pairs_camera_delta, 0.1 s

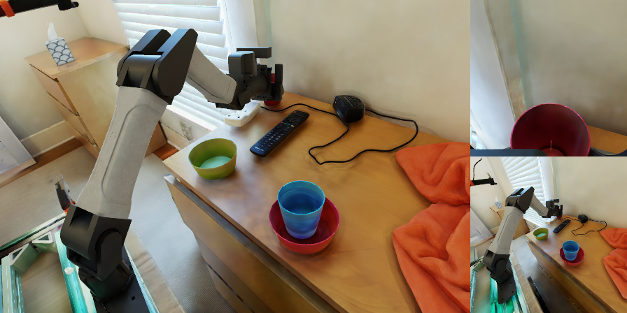R 111 -203 892, 50 -41 76, 86 18 -47, 73. Camera 453, -17 -77 -61

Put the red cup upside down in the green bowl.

position x=+1 y=+5 z=+1 rotation rx=-0.3 ry=-0.2 rz=+0.9 grip=+1
